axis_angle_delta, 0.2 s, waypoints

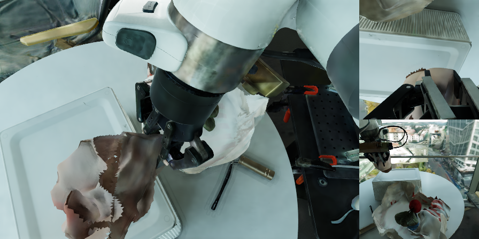R 564 234 292, 31 25 -92, -64 77 -1, 32. Camera 518 345 621, 4 -46 -89, -100 -9 0

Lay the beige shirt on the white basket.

position: 2.4 2.3 -5.1; rotation: 0.42 -0.29 0.86 3.0; gripper: 0.0
